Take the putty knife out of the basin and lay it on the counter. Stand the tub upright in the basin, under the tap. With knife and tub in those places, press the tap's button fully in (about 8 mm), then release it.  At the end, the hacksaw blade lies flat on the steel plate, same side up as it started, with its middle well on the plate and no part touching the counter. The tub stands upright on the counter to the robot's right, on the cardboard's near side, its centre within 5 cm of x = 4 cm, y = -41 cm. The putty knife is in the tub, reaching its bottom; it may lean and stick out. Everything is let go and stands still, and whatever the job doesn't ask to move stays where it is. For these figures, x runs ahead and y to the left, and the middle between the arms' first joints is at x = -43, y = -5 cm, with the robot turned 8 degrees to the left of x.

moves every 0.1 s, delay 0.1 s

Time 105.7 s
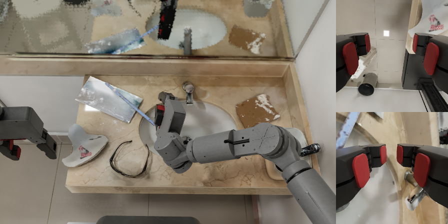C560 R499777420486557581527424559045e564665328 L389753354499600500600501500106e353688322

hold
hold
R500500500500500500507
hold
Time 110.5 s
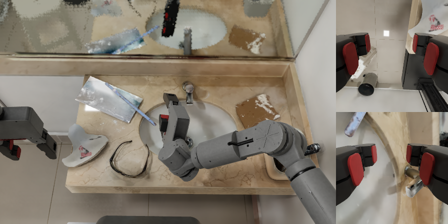C560 R503776413485558580513421560067e565661328 L389753354499600500600501500106e353688322

R494493483502490489521e501495500
R494493484502490488511
R494492484502490488518
R492494486502490488507
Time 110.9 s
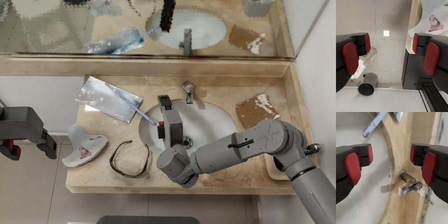C560 R500773405483559579490419558088e564658327 L389753354499600500600501500106e353688322

R490496487502489487516e499498499
R488498490502488486500e501503501
R485500493502488486507
R485501496502488486500
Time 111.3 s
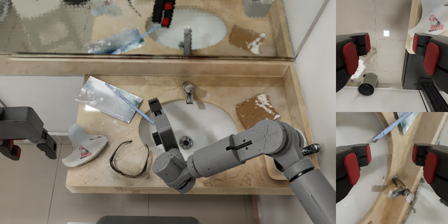C560 R495772401482560578464422551105e562657325 L389753354499600500600501500106e353688322

R482502496502487485500
R486502496501490488500e501511503
R491501498501493492500
R495501498501496496500
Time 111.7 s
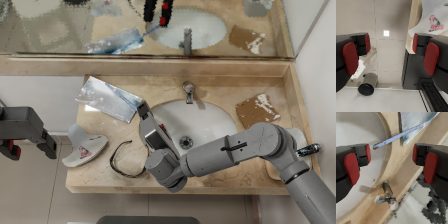C560 R488773399480562576444429543106e560658325 L389753354499600500600501500106e353688322

hold
hold
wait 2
R498500501
R497501501
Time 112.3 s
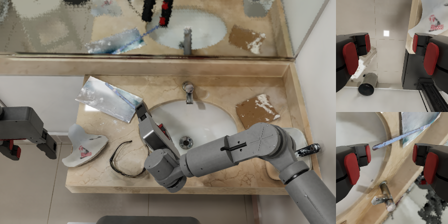C560 R489773400480561576442430542106e560660325 L389753354499600500600501500106e353688322

R497501502
R495501503e504511504
R495501503e504511504
R495500503
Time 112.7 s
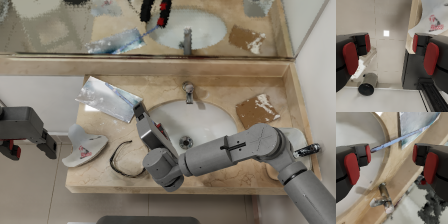C560 R486774400480561576442430541106e560662326 L389753354499600500600501500106e353688322

R497500505
R497500506
R500501508499499499500
R502501510e509503506
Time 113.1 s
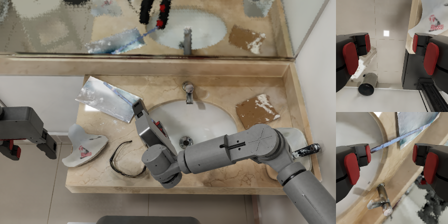C560 R485774403480562576441430541106e561664327 L389753354499600500600501500106e353688322

R503501510500498499500e510503506
R505500512500497498500
R504500512500497497500
R503501511500498498500
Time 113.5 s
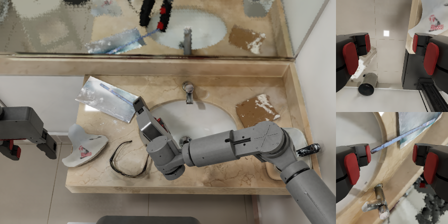C560 R487774408479563575438432539106e565664328 L389753354499600500600501500106e353688322

R502501511499498498500
R502501511499497498500
R502501511500497498500
R503501512500498498500
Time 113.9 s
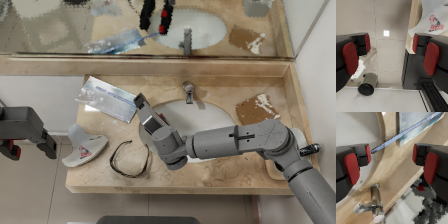C560 R487774412478564574435434538106e567664329 L389753354499600500600501500106e353688322

R502500509500499498500
R501500506500499498500
R500500503
hold
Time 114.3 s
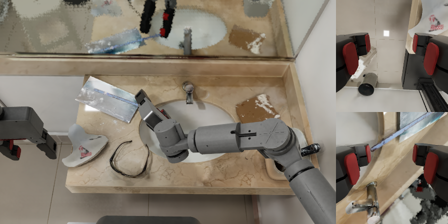C560 R489774416479564574433436536106e567664330 L389753354499600500600501500106e353688322

hold
hold
R499500500
R497500501
R494500502
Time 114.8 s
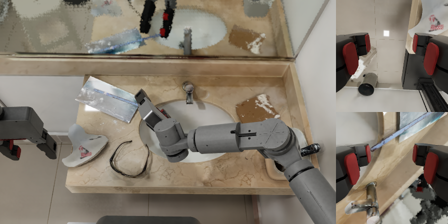C560 R488774416479564574433436537106e567664329 L389753354499600500600501500106e353688322

R491500502
R490500501
R491501501
R492500502
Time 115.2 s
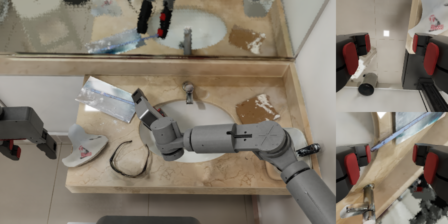C560 R485774417479564574432436536106e564666328 L389753354499600500600501500106e353688322

R492500502
R492500501
R494501501
R497500500
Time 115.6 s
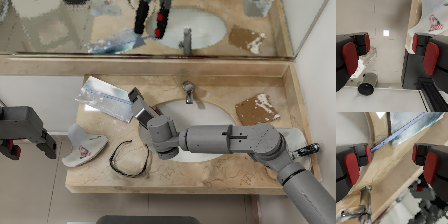C560 R482774418479564574432436537106e562667328 L389753354499600500600501500106e353688322

hold
hold
hold
R502500499
R504499498
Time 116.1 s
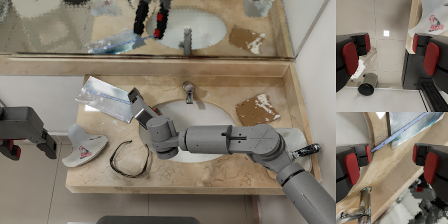C560 R482774417479564574432436537106e562667327 L389753354499600500600501500106e353688322

R506497495
R508496494
R511490488
R513484483
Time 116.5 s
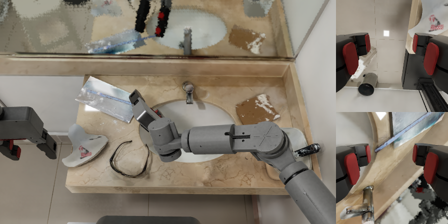C560 R484772413478565573433436537106e565663328 L389753354499600500600501500106e353688322

R517478477500501501500
R519473473499502502500
R523471470498504503500
R529472471497507505500
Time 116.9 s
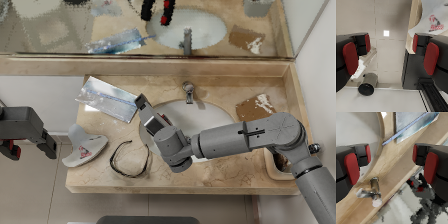C560 R492762402479565573435435540106e572651328 L389753354499600500600501500106e353688322

R531472470495509507500
R532472469494510507500e519460490
R532472469494511507500e517457485
R533471470495511508500
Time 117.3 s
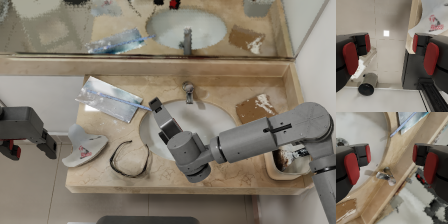C560 R504752390482568571447433552106e579639326 L389753354499600500600501500106e353688322

R526477478497508506500
R518484485497506504500e510472484
R509492492498503502500e503480487
R503497499
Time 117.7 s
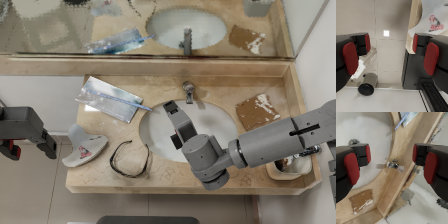C560 R513744381484571569459432560106e585627321 L389753354499600500600501500106e353688322

hold
hold
hold
hold
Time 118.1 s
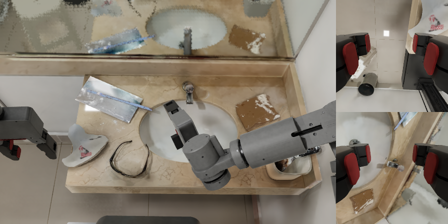C560 R513743381483571569459432561106e586626320 L389753354499600500600501500106e353688322

hold
hold
hold
hold
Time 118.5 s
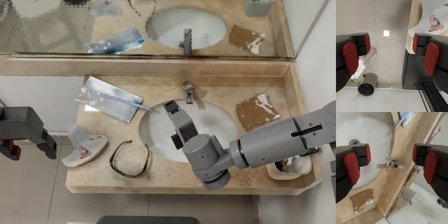C560 R513743381483571569459432561106e586626320 L389753354499600500600501500106e353688322

hold
hold
hold
hold
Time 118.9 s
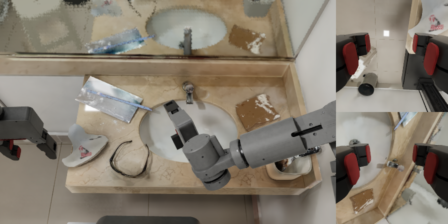C560 R513743381483571569459432561106e586626320 L389753354499600500600501500106e353688322

done
